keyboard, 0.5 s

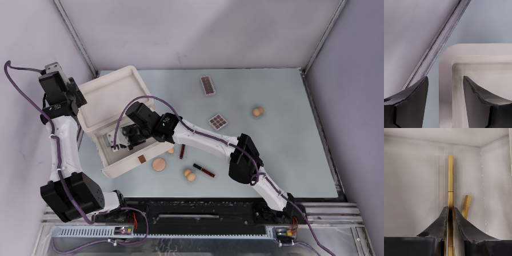R -267 760 408, -83 56 -1, -35 -50 79, 6. L -463 678 534, -42 51 75, 87 0 49, 44. Camera 949, -2 86 51, 100 2 0

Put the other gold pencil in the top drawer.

R> a1 f1 x6 L> x1
